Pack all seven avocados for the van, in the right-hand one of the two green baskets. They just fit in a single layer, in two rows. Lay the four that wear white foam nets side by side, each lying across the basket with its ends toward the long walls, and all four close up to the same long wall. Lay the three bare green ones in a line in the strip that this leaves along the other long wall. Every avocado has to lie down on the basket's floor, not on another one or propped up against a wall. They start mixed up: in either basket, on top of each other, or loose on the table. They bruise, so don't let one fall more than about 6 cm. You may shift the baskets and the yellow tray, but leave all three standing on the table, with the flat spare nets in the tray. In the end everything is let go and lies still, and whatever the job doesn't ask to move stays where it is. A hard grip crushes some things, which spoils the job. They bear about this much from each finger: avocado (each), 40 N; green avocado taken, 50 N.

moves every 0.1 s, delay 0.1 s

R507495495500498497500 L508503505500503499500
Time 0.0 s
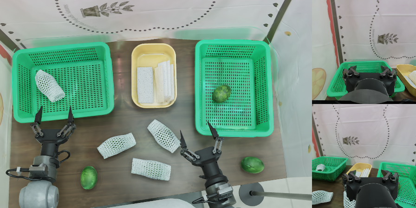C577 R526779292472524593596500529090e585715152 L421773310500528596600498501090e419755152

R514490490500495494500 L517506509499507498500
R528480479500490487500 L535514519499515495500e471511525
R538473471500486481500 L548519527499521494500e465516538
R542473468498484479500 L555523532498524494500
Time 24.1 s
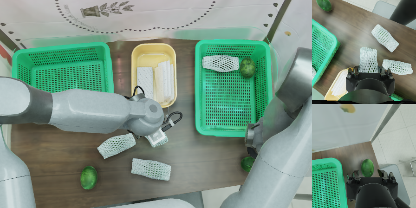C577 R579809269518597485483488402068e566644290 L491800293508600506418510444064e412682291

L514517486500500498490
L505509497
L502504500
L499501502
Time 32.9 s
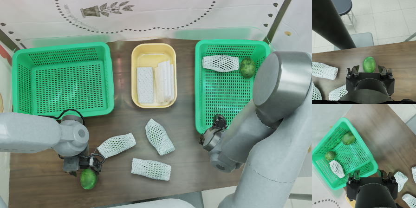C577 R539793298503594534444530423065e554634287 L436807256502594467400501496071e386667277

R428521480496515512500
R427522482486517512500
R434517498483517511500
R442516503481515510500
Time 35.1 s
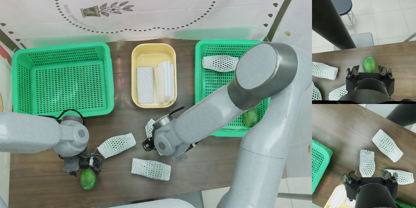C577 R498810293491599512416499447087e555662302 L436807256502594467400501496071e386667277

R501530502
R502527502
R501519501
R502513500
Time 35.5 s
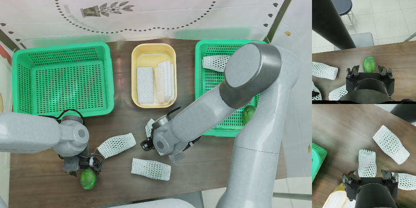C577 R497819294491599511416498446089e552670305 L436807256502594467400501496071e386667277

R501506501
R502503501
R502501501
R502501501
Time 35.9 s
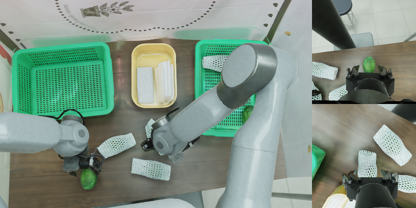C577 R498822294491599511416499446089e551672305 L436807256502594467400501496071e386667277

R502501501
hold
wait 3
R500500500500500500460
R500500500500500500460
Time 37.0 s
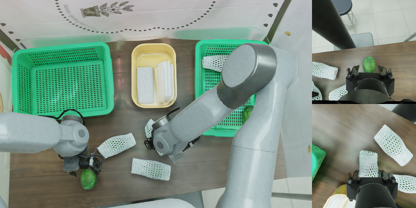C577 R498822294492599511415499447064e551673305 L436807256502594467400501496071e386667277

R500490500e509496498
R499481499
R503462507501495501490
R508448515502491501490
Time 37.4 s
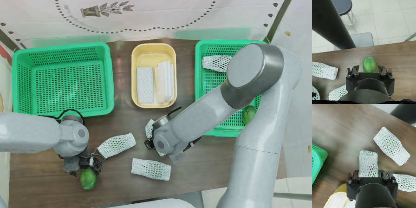C577 R498818293492599510416499445064e555668303 L436807256502594467400501496071e386667277

R521445533505485501490
R531449546506479501490e527434461
R544457554506480497490e519441460
R550462558507481494490
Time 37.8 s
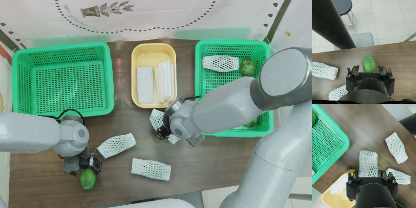C577 R506799303488599510433499425064e564647293 L436807256502594467400501496071e386667277

R555471557507484494490
R559479553506487494490
R564490547505488495490e507486485
R566497543505488497490e505493491
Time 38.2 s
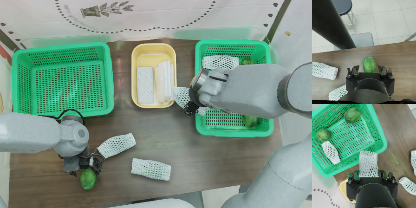C577 R526790322491599514455509411064e570636282 L436807256502594467400501496071e386667277

R568508540504486498490
R565516540503483499490
R548530535500480499490
R532539530499478499490e492540532
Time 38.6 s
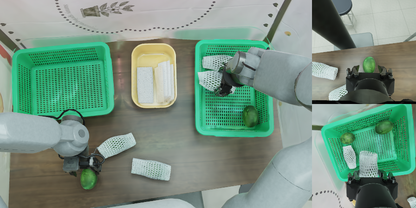C577 R549793337489598516479514403064e573639283 L436807256502594467400501496071e386667277

R515535518499485500490e489533527
R509526508499493498490
R502513501499497499490
R499504502
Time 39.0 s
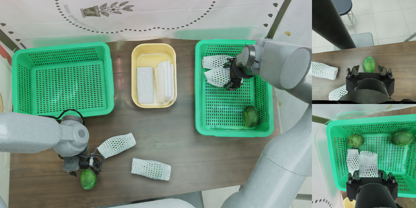C577 R555804342486598513496512401064e570649291 L436807256502594467400501496071e386667277

R499500503
R499500502
R499500502
R499500502
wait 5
R500506500
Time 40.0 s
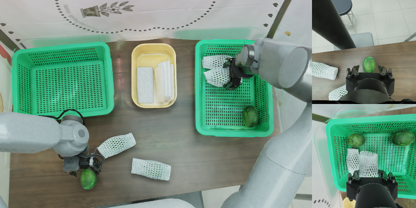C577 R555805343486598512497512401064e570651292 L436807256502594467400501496071e386667277

R500512500
R500522498
R501529498
R501530497
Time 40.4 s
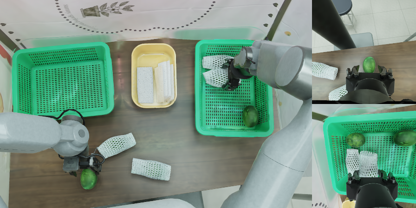C577 R554811344486598513497513401064e570655294 L436807256502594467400501496071e386667277

R501527497
R500518498e493514508
R500512498e493509506
R502506499
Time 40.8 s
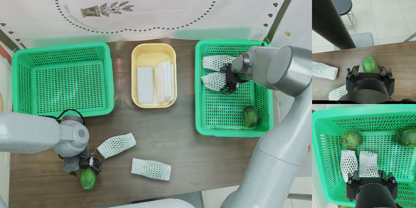C577 R554819343486598513497512401064e569662298 L436807256502594467400501496071e386667277

R501502499
hold
hold
R501500500500501500514
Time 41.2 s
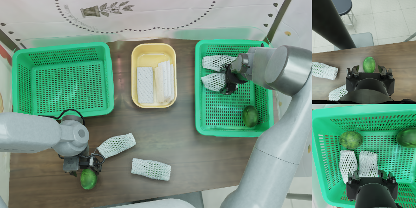C577 R554820343486598512497512401064e568663298 L436807256502594467400501496071e386667277

R501500499500501500507
R502491498500500500505
R503482497
R501465494
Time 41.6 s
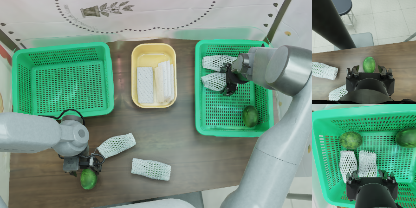C577 R555818342486598512497512401071e568660297 L436807256502594467400501496071e386667277

R500454489502501501500
R489452474506501504500
R479457460508501506500e505452468
R468466444508501508500e504459470
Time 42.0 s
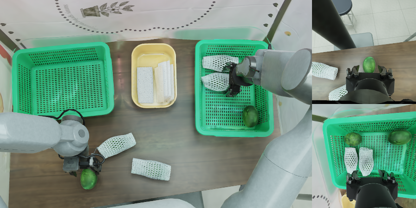C577 R552802336483597518496518402071e571646289 L436807256502594467400501496071e386667277

R466472442508502507500
R461481439507503507500
R458487439506504506500
R455497438503505504500
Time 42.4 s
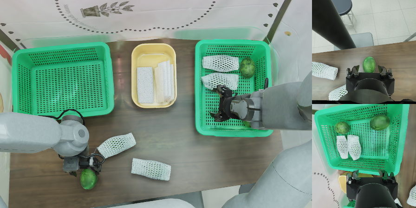C577 R541793318476592530492529405071e572635280 L436807256502594467400501496071e386667277

R452504439500506503500
R448514441495506500500
R447521442492506498500
R443523446487504498500
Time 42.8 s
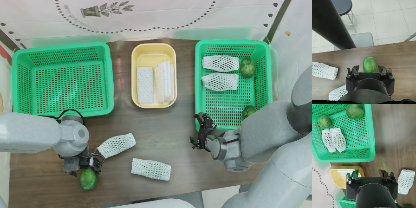C577 R523795295480591535481531407071e572642286 L436807256502594467400501496071e386667277

R442524446481503498500
R443518455476501500500e460516523
R445513462472499502500e464506514
R458509478476498502500
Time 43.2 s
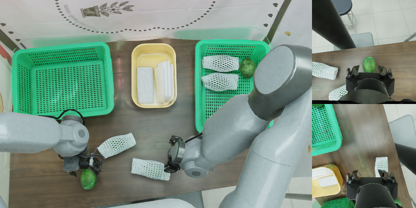C577 R502803275484598506476502403071e561655298 L436807256502594467400501496071e386667277

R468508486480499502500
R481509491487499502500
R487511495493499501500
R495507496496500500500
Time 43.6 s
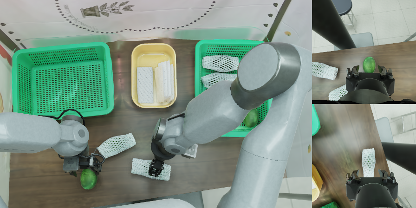C577 R492806269481597482478478405071e556657300 L436807256502594467400501496071e386667277

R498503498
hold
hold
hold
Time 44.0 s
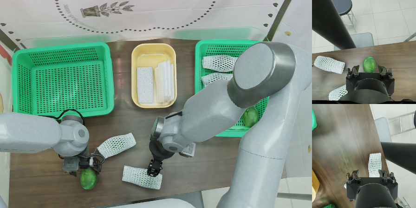C577 R490808269481596479478475406071e554659301 L436807256502594467400501496071e386667277

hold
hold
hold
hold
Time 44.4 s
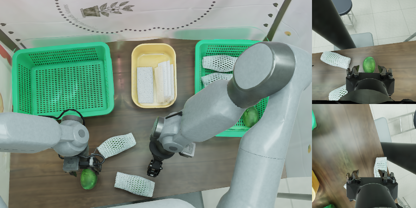C577 R490808268481596479478475406071e554660301 L436807256502594467400501496071e386667277

R494500494499502503514
R488500487498503506514
R482501476496505509511
R477501470495506511500
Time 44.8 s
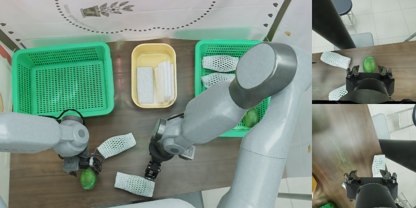C577 R488808267477595479477473406082e556661302 L436807256502594467400501496071e386667277

R481501472495505509500
R485501477495504507500e501516504
R492501488497502504500e498508502
R500501493
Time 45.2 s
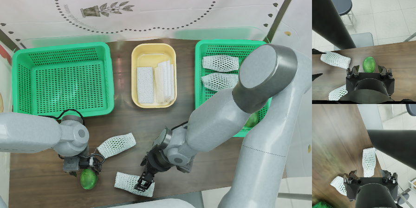C577 R480808258462589476474465410085e559669303 L436807256502594467400501496071e386667277

R501500498
hold
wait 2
R500506497 L499506500500501500512
R499512495 L498512499500502501512
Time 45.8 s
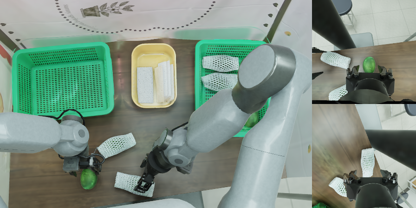C577 R480809257462589475474463411085e558671304 L436807256502594467400501496072e387668277

R497521492500499499500 L497522498499503501509
R496526491 L497528498499503501500
R494525490 L497528497
R493523491e484524505 L499524497
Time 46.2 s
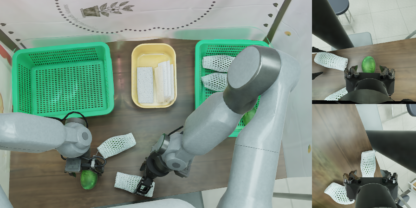C577 R479816254463589474475464410085e555677306 L435814255501594466400501500082e389673280

R494516494 L499517498
R496511496 L499511499e498512500
R498505499 L499505500e497506499
R498502501 L501502501
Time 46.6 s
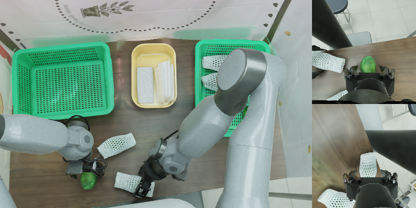C577 R477822251463589474475463410085e550684307 L434821253500594466400500500082e390680282

R498500502 L501501502
R498500501 L501501502
hold
L500500502
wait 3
R500500501500500500461 L500500501501500500464
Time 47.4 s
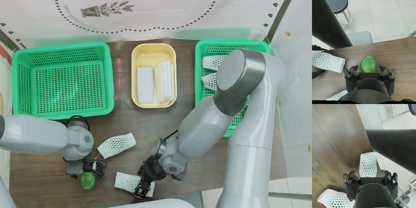C577 R477823252463589474475463410085e550685307 L434822254500594466400500500082e389680281

R500500501500500500461 L500500500501500500464
R500499500500500500471 L500500499500500500474
R500499500500500500489 L500499499499500500488
R500499500500500500490e508503499 L500499499500500500488
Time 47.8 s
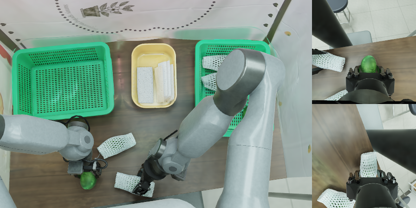C577 R477823252463589474475464410058e550685307 L434822254500594467400500500059e389680281

R500499500500500500490e509504499 L500500501500500500488
R500490499
R501482499 L500499500
R505471505501500500490 L501492503
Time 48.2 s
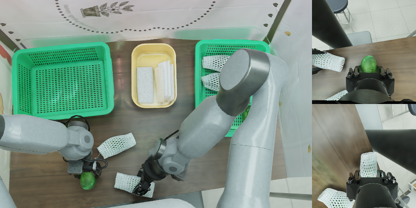C577 R477822251463589474475463410057e552685307 L434822254500594466400500500059e389680281

R508464511502499501490 L501484506
R526468524504497504490 L506472512500501501490
R542475536506496506490 L511463515500503503490
R558482542507497504490e540449472 L532466522500506506490
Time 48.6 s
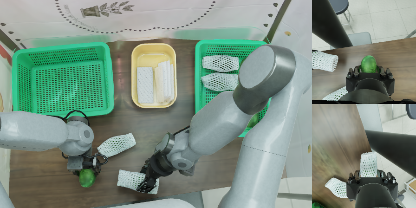C577 R483809256461588474481465408057e561669302 L435814257498594466400498500059e391675281

R560482540506496504490e531450469 L549472524500508509490e547500521
R566481535505494501490 L560481530501504502490e529515515
R566480534505495499490 L564486532502498494490
R563477535504495498490 L560492536502493490490
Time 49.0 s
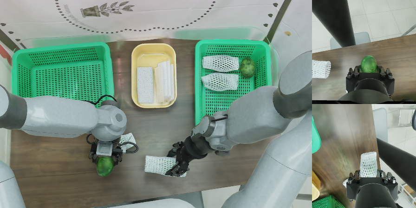C577 R507801267458587475491469405057e574652291 L454803267491594466400492506059e403673287

R561476537503495498490e508463470 L561494537502490487490e494529502
R558479547504496497490e502471476 L559499537502489490490e497539503
R557482551504497496490 L561501535501490492490
R551486557505498497490 L556503530500492493490
